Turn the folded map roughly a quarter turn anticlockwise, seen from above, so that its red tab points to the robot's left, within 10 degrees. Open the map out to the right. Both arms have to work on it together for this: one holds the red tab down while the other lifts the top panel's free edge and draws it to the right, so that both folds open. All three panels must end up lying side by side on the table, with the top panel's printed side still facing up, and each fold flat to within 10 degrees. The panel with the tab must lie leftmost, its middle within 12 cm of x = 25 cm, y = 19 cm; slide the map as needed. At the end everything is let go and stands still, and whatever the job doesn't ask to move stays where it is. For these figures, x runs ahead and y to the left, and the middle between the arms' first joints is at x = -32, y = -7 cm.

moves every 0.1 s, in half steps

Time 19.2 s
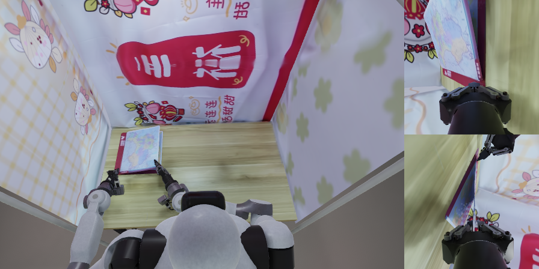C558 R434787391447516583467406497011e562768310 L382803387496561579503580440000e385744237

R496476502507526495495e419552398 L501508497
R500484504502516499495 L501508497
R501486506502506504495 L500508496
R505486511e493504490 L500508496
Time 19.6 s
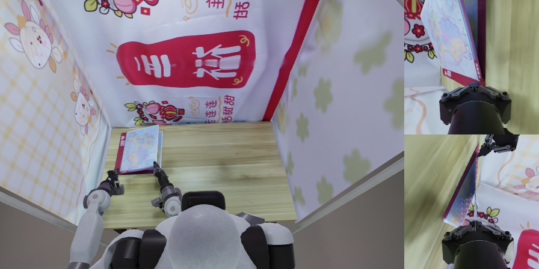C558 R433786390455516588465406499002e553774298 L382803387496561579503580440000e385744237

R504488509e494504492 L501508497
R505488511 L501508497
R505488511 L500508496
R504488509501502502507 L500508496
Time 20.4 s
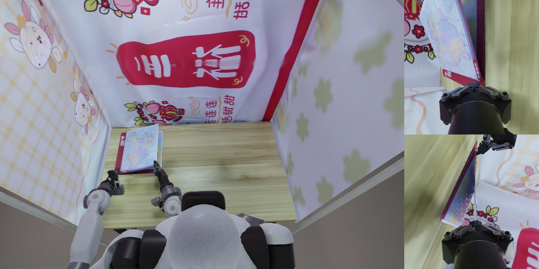C558 R433785391456515588466406499002e552774297 L382803387496561579503580440000e385744237

L498508496
L498508496
L498508496
L498508496
L498508496
R500482500 L498508496
R503466501 L498508496
R509438501e499508477 L498508496
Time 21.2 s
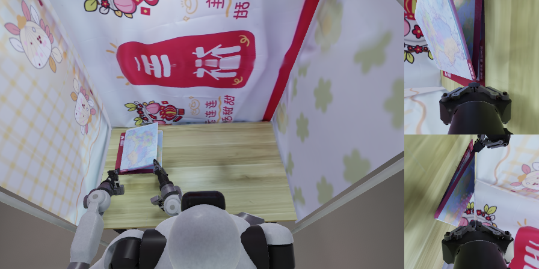C558 R434779392456515588465406498002e552774298 L382803387496561579503580440000e385744237

R515420500e496510471 L498508496
R528408499 L498508496
R536400498500498504500 L498508496
R547398497 L498508496
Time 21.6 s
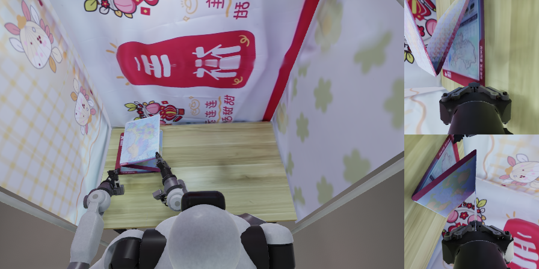C558 R441761392456515589466406499002e555774296 L382803387496561579503580440000e385744237

R556402498e527498502 L498508496
R565410498e534498498 L498508496
R575416498500500504500 L498508496
R584428497 L498508496
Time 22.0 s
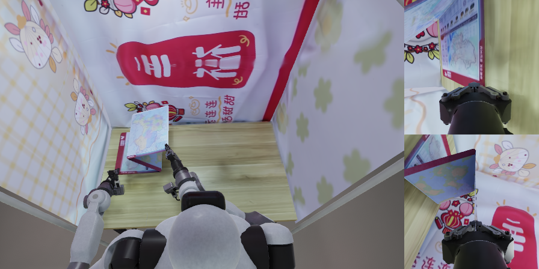C558 R456743393456514589468405499002e564773297 L382803387496561579503580440000e385744237

R588436497 L498508496
R594448497 L498508496
R599456497 L498508496
R603470497501498502500 L498508496
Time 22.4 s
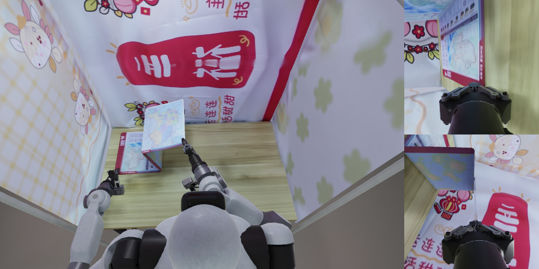C558 R477733394456514589469405499002e580769295 L382803387496561579503580440000e385744237

R605482496 L498508496
R607498496 L498508496
R607506496501498502500 L498508496
R607522496 L498508496
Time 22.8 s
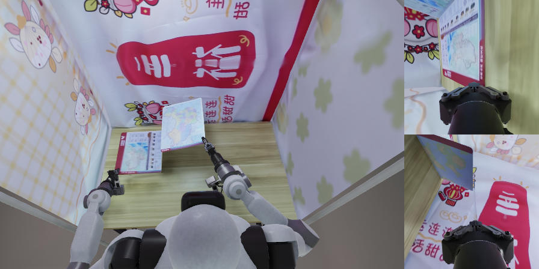C558 R500733395455513589470405499002e601761283 L382803387496561580503580440000e385744237

R605532496 L498508496
R601544498 L498508496
R598554500498500501500 L498508494
R591570500 L498508494
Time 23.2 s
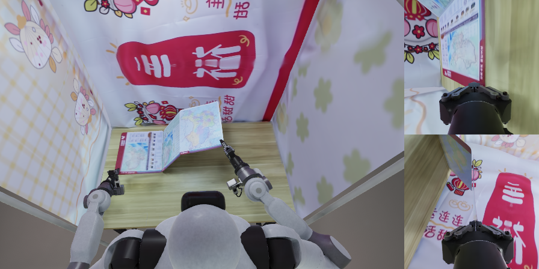C558 R519740395455512589471404498002e616749268 L382803387496561580503580440000e385744237

R587580500 L498508496
R580592498 L498508496
R574600499498500501500e509478450 L498508494
R563608499e494496461 L498508494
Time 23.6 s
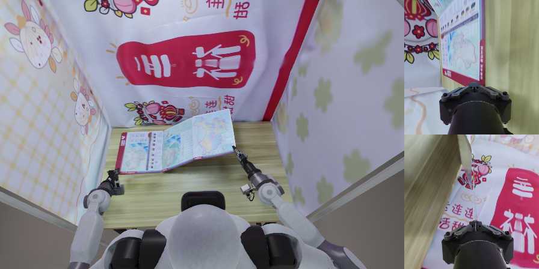C558 R535756396455511588471404497002e622741256 L382803387496561580503580440000e385744237

R554614499 L498508496
R542618497495500509500 L498508496
R534620498494500518500 L498508494
R523602497495500519514 L498508494
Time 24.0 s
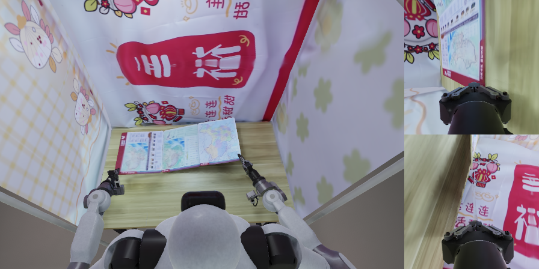C558 R545779396454508588479402498003e618745252 L382803387496561579503580440000e385744237

R514582498497500519513 L498508496
R507550497488502514516 L498508496
R506534493478504509509 L498508494
R499510492478504509512 L498508494
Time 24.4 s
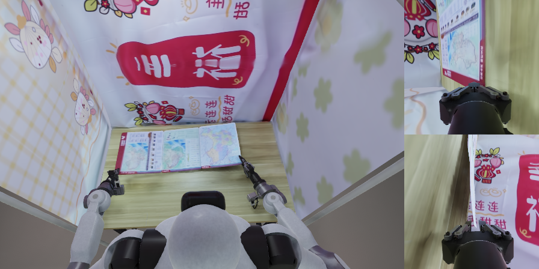C558 R548788397456513589488401509021e615748251 L382803387496561579503580440000e385744237

R496512491478504509508 L498508496
R496524486474506500505 L498508496
R497536484469508489500 L498508494
R495530478469504489500 L498508494
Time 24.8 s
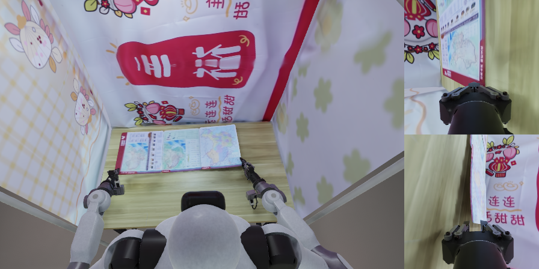C558 R550795395463533587486406530027e617745251 L382803387496561579503580440000e385744237

R496524476472502490500 L498508496
R503518472476500491500 L498508496
R504512468477498492500 L498508494
R506506458485498496500 L494488492
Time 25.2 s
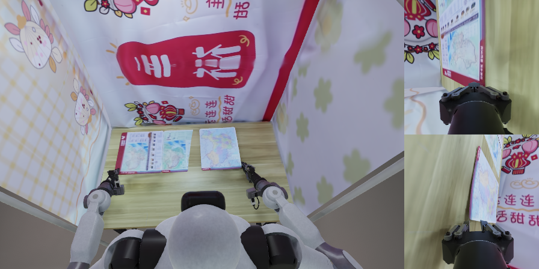C558 R553798390467550580480413546027e621740252 L382803386496561579504579439000e385744236

R505498450495498498500 L493468488
R501488441502498504500 L498434466
R496472439509496507500 L503402451
R483448435514498507517 L507394440508502503500
